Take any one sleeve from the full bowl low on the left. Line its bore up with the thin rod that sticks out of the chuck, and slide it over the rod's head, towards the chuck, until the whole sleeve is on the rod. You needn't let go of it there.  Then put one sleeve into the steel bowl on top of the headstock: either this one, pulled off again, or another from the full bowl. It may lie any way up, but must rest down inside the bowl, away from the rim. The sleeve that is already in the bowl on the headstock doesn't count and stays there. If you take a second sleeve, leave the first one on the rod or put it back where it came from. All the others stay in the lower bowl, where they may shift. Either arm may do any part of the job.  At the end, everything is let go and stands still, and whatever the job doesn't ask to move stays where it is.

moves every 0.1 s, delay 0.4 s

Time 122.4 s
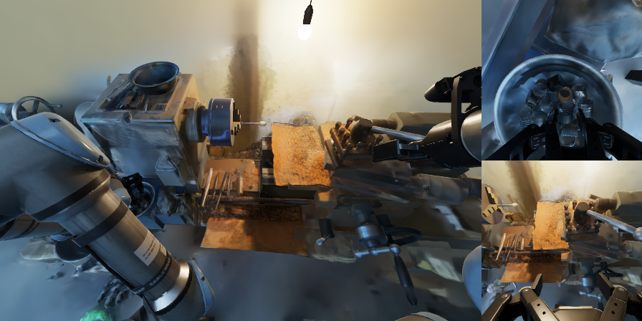C552 R584586316503587549600500493088 L371712352497600508549508413034

L500503502
L500504502
L501503502
L501504502
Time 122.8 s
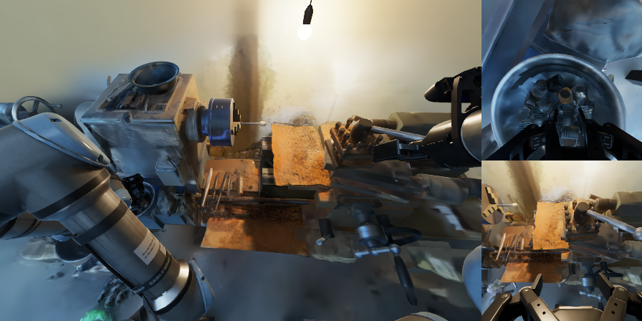C552 R584586316503587549600500493088 L371713352497600508549508413034

L501504502
L500504502
L500504502
L500503502
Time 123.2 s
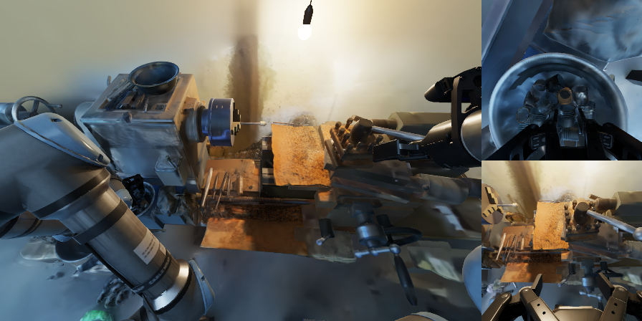C552 R584586316503587549600500493088 L371714352497600508549508413034

L500503502
L501502501
L501502501
L502501500
